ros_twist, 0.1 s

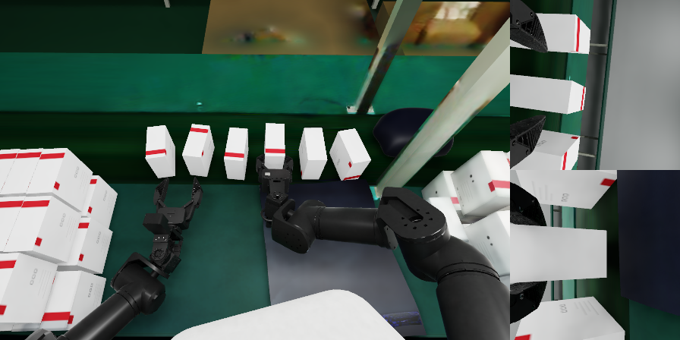R 646 -43 94, 91 -2 -42, 2 100 0, 59. L 553 250 109, 100 -2 -2, -2 -100 8, 83. Camera 152 17 856, 50 0 -87, 1 -100 0

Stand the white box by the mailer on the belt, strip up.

right_twist: {linear: {x: -0.001, y: 0.004, z: -0.050}, angular: {x: -0.01, y: 0.03, z: 0.01}}
right_gripper: {position: 0.049}
left_twist: {linear: {x: 0.000, y: 0.000, z: 0.000}, angular: {x: 0.00, y: 0.00, z: 0.00}}
left_gripper: {position: 0.084}
